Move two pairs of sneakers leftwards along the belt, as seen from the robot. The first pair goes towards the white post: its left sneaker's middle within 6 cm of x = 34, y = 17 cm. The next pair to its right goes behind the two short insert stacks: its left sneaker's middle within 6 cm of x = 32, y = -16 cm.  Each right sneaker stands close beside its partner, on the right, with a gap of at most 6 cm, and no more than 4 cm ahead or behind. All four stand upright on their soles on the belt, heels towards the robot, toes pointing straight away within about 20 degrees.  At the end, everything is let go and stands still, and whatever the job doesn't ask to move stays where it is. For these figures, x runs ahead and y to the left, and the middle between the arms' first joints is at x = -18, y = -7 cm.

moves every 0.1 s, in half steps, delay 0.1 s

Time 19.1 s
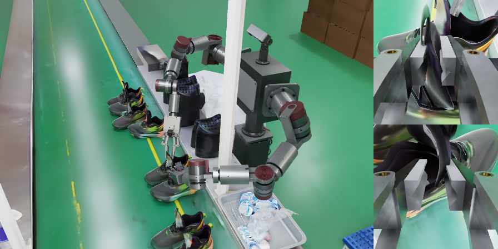C535 R479786596491585448401500516021e487694704 L483782570471549582593493537015e572726497

R502472507500500500535 L504480482500500500540
R500472506500500500516 L502478482500498500520
R500472506 L503478480500498500506
R499472508 L505478481
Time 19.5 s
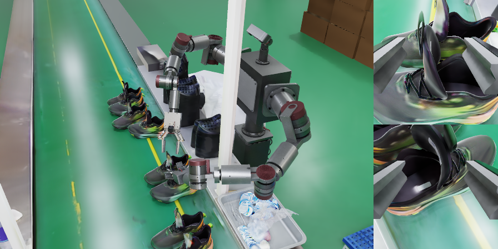C535 R480781597491585447401500516058e486690705 L485779566471550582593493537059e573725496

R498478506 L503484486
R498478506 L503484486
R502474507 L504480482
R502472507 L505478481
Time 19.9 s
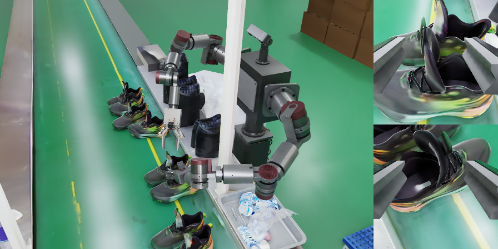C535 R480776599491585447401500516058e486687707 L486775563472550582593493537059e574723494

R500472506 L504478482
R499472508 L504480482
R499472508 L502478482
R500478504 L503484486
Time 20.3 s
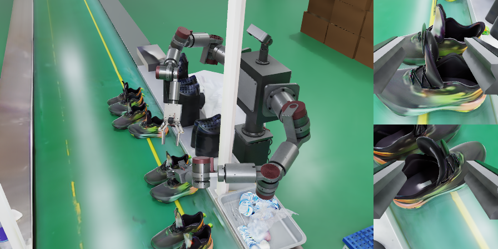C535 R480770600491585447401500516058e486683709 L487771560472550582593493536059e575721493

R499490502 L500492494
hold
hold
hold
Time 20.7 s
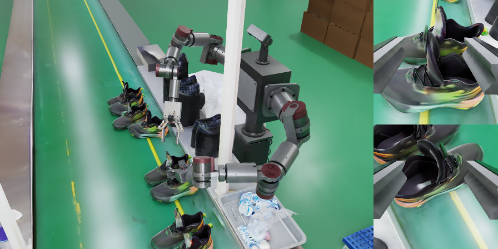C535 R480768601491584447401500516058e485682710 L487769558471550582593493537059e575720493

hold
R489498513e495496509
R460496545506504502500e483486528
R422494589511510504500e472476553
R398490633515512506500e461468584
R386488669519514505500e458464608
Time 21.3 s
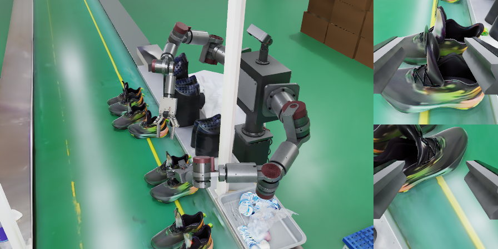C535 R470767614488587453402498520058e481678719 L487769558471550582593493537059e575720493

R391486696521518501500e462466625
R408490713520520499500e471470641
R432494718518518496500e482478647
R456498710517518494500e494488643
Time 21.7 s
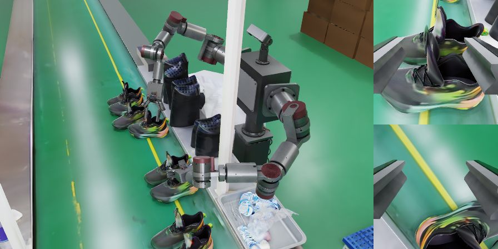C535 R451766656484594469405493530058e474672744 L487769558471550582593493537059e575720493

R482502687514516490500e503498629
R503504653510512489500e511504609
R510506612507510492500e513506581
R508504565504506495500e510506548
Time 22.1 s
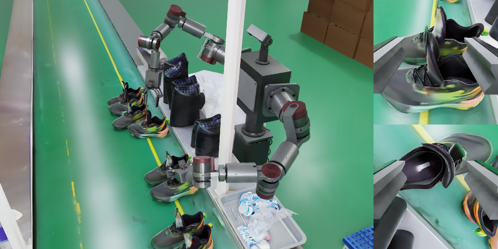C535 R449767692488597480408496538058e475671768 L487769558471550582593493537059e575720493

R504500523e504502518
R500500504
hold
hold
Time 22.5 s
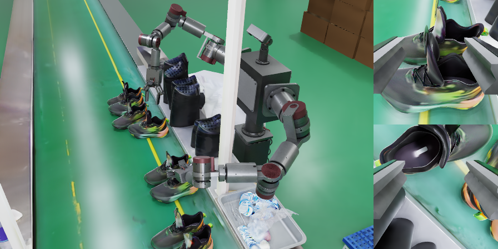C535 R450767698489598482409497540058e476672774 L487769558471550582593493537059e575720493

hold
R496512499
R495524496
R495528496
R495528496
R495528496
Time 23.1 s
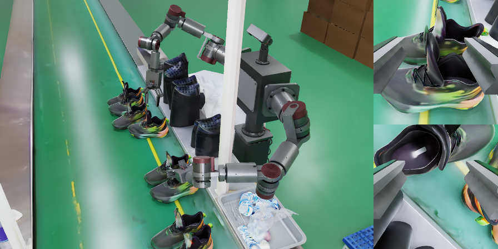C535 R449772697489598482408497540058e475673773 L487769558471550582593493537059e575720493

R497520497
R497518497
R498520495
R498520495
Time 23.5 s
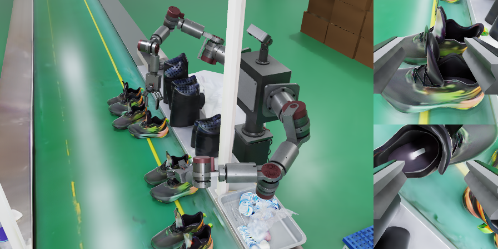C535 R448776696489598482408497540058e474675771 L487769558471550582593493537059e575720493

R497518497
R497516497
R497514497
R499512497
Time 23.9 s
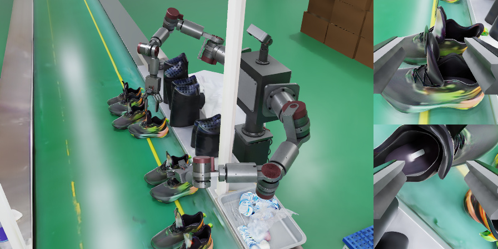C535 R447779696489598482408497540059e473676770 L487769558471550582593493537059e575720493

R499512497
R499510497
R499510497
R499510497
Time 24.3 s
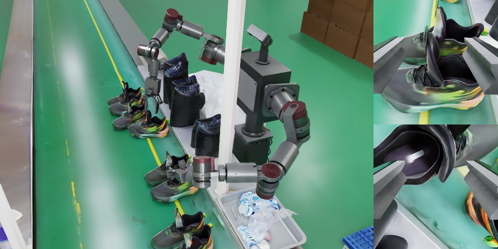C535 R447782695489598482408497540059e472677769 L487769558471550582593493537059e575720493

R499508497
R498506499
R498506499
R499506497
